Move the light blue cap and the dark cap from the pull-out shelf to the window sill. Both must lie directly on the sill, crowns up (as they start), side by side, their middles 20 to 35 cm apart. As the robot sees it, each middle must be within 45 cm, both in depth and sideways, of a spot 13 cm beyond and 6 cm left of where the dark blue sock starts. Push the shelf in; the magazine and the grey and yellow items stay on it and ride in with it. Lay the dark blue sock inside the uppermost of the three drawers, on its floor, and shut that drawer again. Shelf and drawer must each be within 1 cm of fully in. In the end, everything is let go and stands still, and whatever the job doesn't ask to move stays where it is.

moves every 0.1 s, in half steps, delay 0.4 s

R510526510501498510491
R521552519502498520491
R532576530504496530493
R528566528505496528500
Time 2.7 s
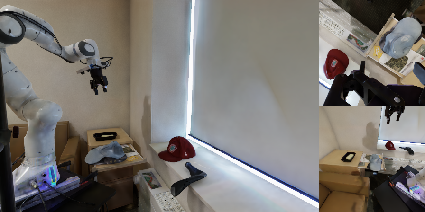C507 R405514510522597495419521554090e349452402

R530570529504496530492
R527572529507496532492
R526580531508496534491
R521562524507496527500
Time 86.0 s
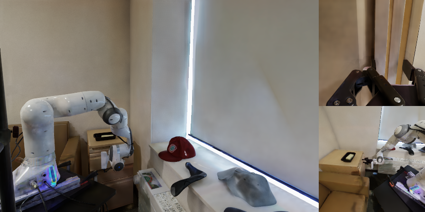C507 R395643591457504590500400505056e425532479

R534442428513496501500
R536444424513494501500
R533444429513494501500
R537444422515494502500
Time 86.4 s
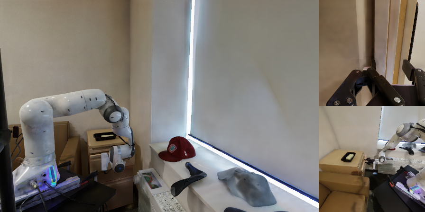C507 R400643582457506590500400507056e429529475

R540446417515496502500
R536446424515496502500
R539446419514496499500
R541448415514496499500
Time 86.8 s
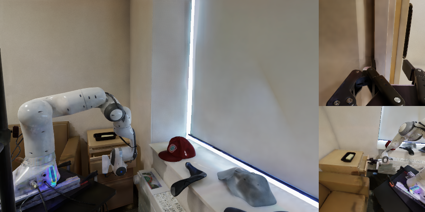C507 R405643572457506590500400507056e432527470

R536448424514494499500
R539448419513496501500
R541450415513496501500
R537450422513496501500
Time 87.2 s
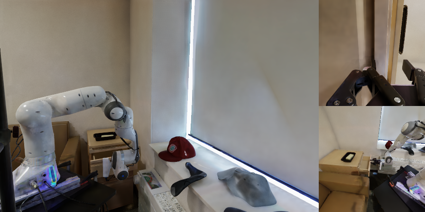C507 R410643561457505590500400506056e436525465

R537454427513496501506
R532458435513496501506
R526462446513496501505
R521478459512494500514
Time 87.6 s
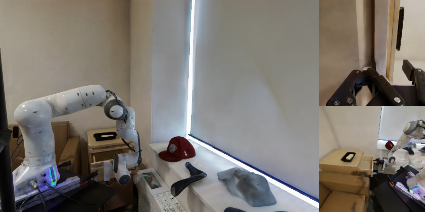C507 R415643549457505590500400506056e438523460

R514486471510494499514
R509494480510494499511
R508506482505496496500
R508514482505496496513
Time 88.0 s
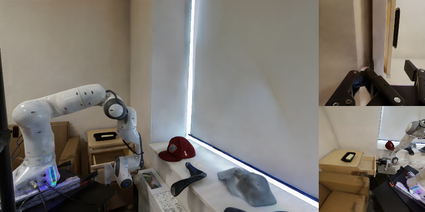C507 R419642542457503590501400504065e440523457

R509518480505496496513
R509524480505496496513
R509540475500494496500
R509546475499494495500
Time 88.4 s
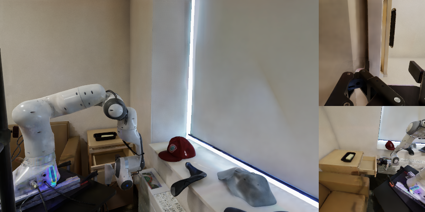C507 R419640541457501590502400502077e440523455

R509546475499494495500
R508546477499496495500
R506546478499496495500
R506546478499496495500
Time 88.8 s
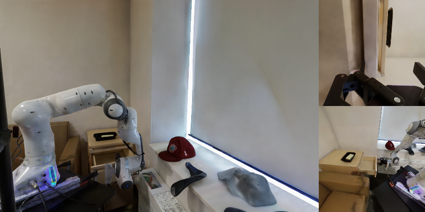C507 R420638541457498590503400499090e440523455

R505546480499496495500
R503546483498496496500
R497540489
R494528499
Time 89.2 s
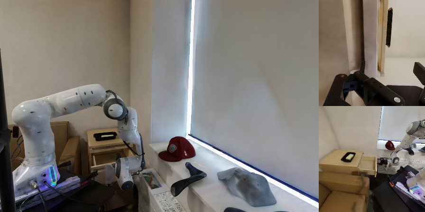C507 R421638541457498590502400499090e441524455

R494514503
R497504505
R497496505
R497494505
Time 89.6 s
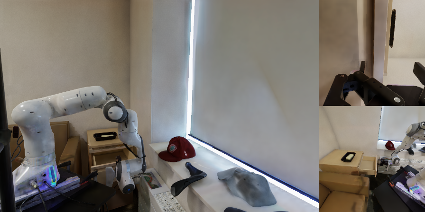C507 R421644538456499590502400500090e441527454

R495494504
R496494502
R497494501
R500494500
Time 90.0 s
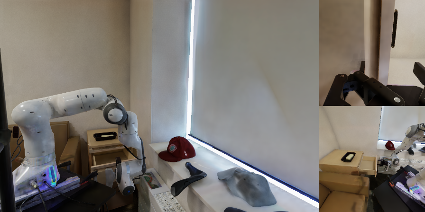C507 R421645538456499590501400500090e441529454

R501496498
R499496497
R499498497
R498500496
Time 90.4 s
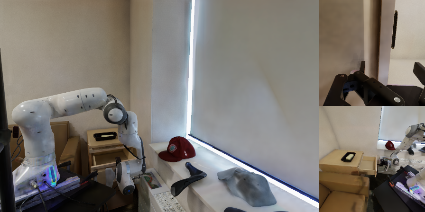C507 R421645539455499589501400499090e441528455

R498500496
hold
hold
R504502498
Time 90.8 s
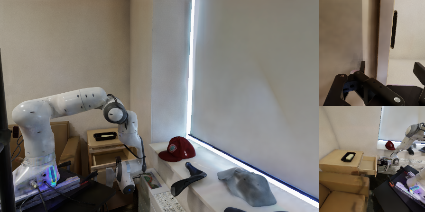C507 R421644539455499589501400499090e441528455

R505504499
R504504500
R504504500
R502504501
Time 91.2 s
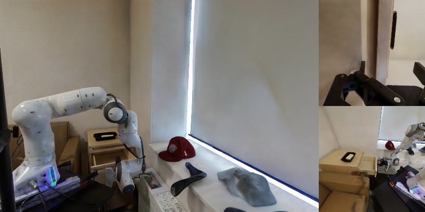C507 R420644538455499589501400500090e441527455

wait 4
R514500480
R523500460
R537496436493498496500
R546488420489496496500
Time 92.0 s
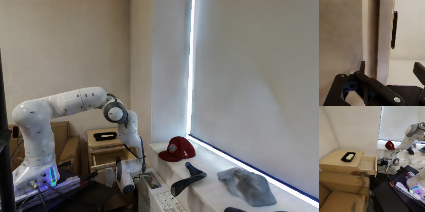C507 R421644538455500589501400500090e441527455

R537478427490494497500
R541464432483490497500
R543454437478486499500
R547450437471484498500
R535458451476486498500
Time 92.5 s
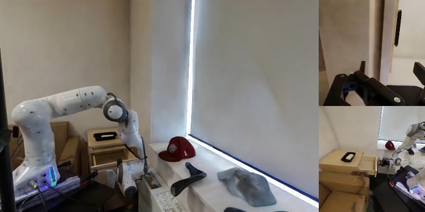C507 R429646528456507590497400506090e441523452

R548446444468484496500
R558438434459482495500
R576424424453480494500
R590410420449480492500
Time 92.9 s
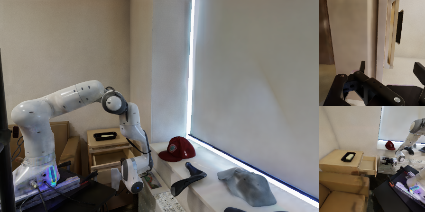C507 R437641520454516587494401515090e441514451

R592404419447480488500
R591404418447482488500
R584408417445484487500
R585414415445486487500
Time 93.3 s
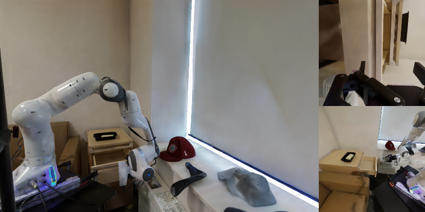C507 R450632510449534579489406533090e436500451

R589420413444486484500
R594424411445488483500
R587436421452490484500
R577448429456492484500
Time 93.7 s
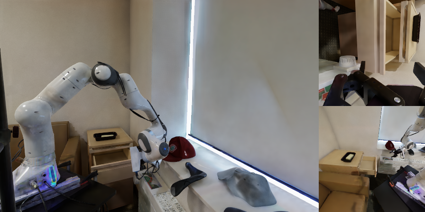C507 R465617498447556564478418554090e429485451

R569460436460492486500
R549478450468494491500e493492500
R551480451469494489500e496494500
R557478445468494487500
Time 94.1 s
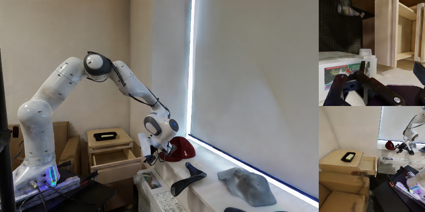C507 R479605486452574547469435569090e422476450

R566472436465494485500
R558474448472496489500
R559472449471496486500
R564476444470496483500
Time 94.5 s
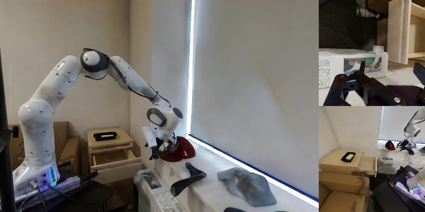C507 R487600479456582536463447576090e420474450

R571474437467496481500
R558480450472496484500
R561480450472496484500
R567484444471496481500
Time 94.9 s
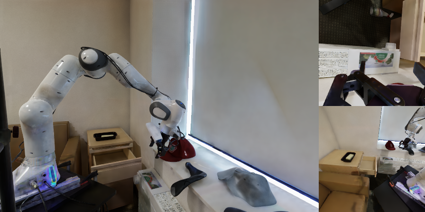C507 R495596471463589525458459581090e419472450

R573484436471496479500
R560488447475498483500
R564490444474498481500
R570494441472496480500
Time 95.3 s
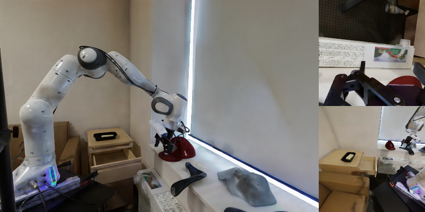C507 R504592463471595515454473584090e418472450

R579494434472496477500
R566498448476496482500
R570506446476496482500
R575512441472496480500
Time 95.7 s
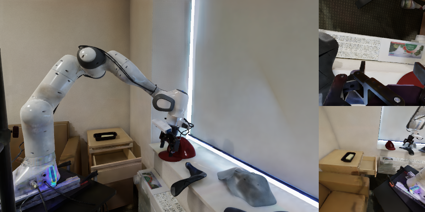C507 R513589455482598506451486586090e418472450

R581516435472496477500
R570518446476498482500e526530510
R564520452477498484500e527532509
R559520458480498486500
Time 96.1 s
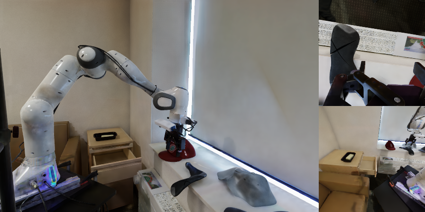C507 R522588447493600498449498586090e418472451

R555520460482498487500
R549520463485498489500
R545518466486498492500
R540516470488498493500
